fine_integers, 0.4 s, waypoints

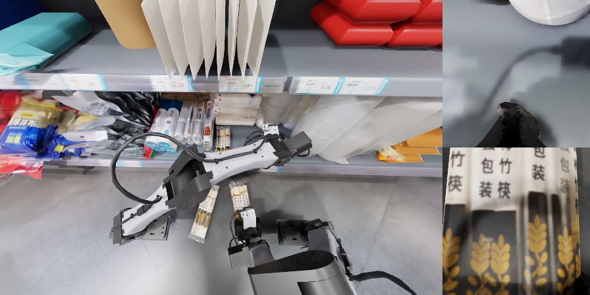R 39 -103 41, 56 11 -82, 17 -99 -1, 68. L 333 -185 247, 67 -9 -74, 1 -99 14, 9. Camera 36 5 740, 50 2 -87, 3 -100 0
3865,-10269,4085,-29304,-2446,-9100,6811,33269,-18548,24663,28183,903,10757,939

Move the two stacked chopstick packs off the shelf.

3900,-10386,4094,-29347,-2474,-9132,2703,33639,-18069,21839,28142,1188,11519,44
